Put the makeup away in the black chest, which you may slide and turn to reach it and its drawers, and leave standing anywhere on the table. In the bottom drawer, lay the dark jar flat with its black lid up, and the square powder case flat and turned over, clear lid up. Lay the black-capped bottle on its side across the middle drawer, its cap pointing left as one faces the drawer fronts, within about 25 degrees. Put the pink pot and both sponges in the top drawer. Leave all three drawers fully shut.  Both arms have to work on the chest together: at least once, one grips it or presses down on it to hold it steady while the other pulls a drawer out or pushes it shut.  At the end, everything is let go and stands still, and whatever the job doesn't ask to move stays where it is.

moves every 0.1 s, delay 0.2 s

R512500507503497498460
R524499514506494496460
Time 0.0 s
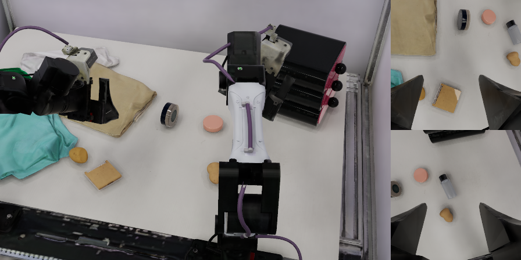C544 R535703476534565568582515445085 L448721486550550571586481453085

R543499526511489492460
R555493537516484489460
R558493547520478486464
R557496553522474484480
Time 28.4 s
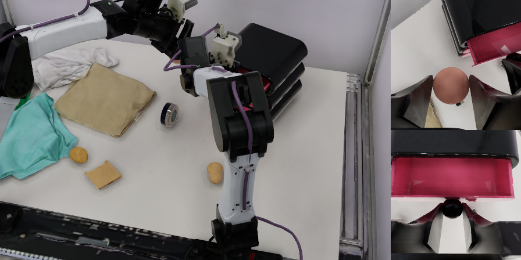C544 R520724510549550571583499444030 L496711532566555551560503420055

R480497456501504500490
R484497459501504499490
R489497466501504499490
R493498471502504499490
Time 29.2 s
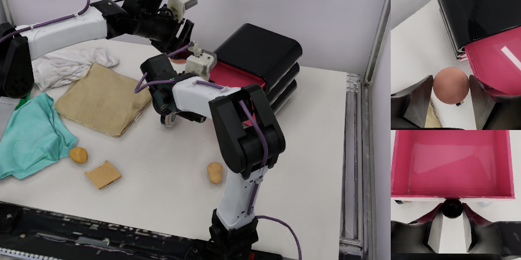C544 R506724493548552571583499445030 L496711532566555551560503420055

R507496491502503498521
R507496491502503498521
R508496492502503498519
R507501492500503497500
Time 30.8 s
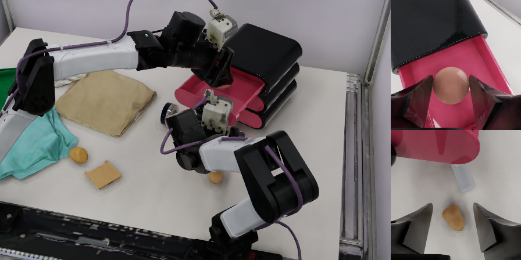C544 R515742475539548579590500456066 L523716512574545550554505416055

R492504507500495502500 L505487513502493493490
R492501507500495503500 L503489512502494494490
R493503505499495502500 L503491510501495495490
R493504504498495502500 L503492510501496495490
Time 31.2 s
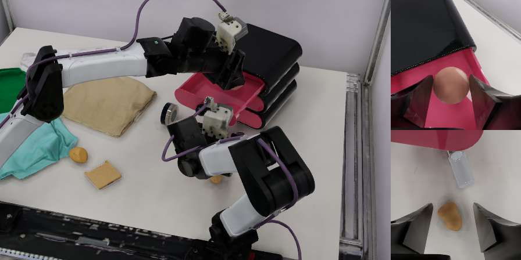C544 R516746474539548579590498457066 L529714511575540553556505417055

R494504503498496501500 L503492508501497495490
R496503502499497501500 L503496507500498497490
R497502501 L502500505
L500502504
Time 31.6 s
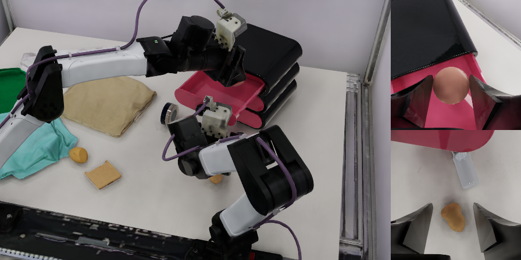C544 R514746475535549579591499460066 L529712512575536556559504419055

L498505502
L497505500
L498504499
L498504498
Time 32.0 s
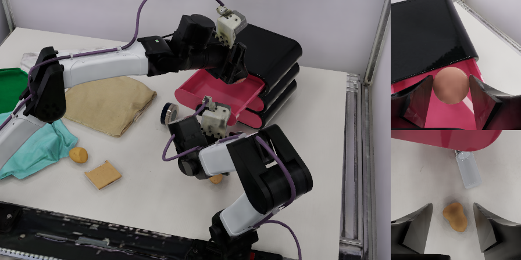C544 R514747475534550580592500461066 L530711514575535557560503420055

L499504498
L499504498
L499503498
L500502499
hold
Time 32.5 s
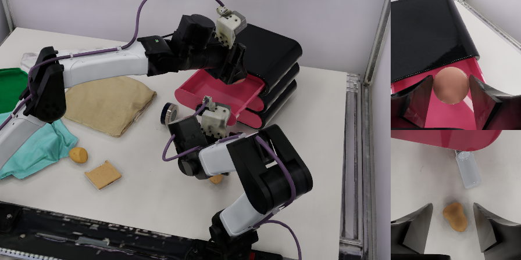C544 R514747475534550580592500461066 L530712514574536557560503420055

hold
hold
hold
hold
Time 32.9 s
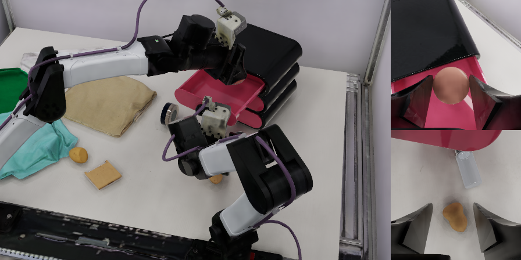C544 R514747475534550580592500461066 L529712514574536557560503420055

R501505504504504502500 L497506502501500499490
R500511508507508505500 L493512505500499499490
R500519506506507504500 L491523506499498502490
R499521505505505503500 L489518508498498502490
R500517502503502501500 L495504510498498500490
R500514500501501500500 L500506510497499501490
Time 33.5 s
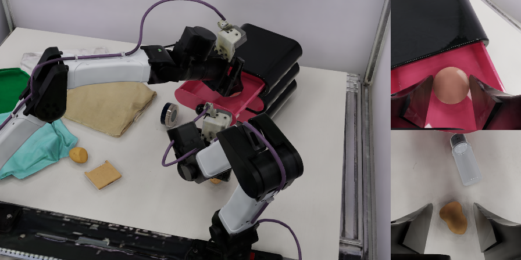C544 R515753475538550578590499457066 L527723514571543556560505420055

R499505501 L504506510497500501490
R499500503 L507507510497500501490
R498497503502501501460 L504511506497500501490
R499497502502501500460 L501512502
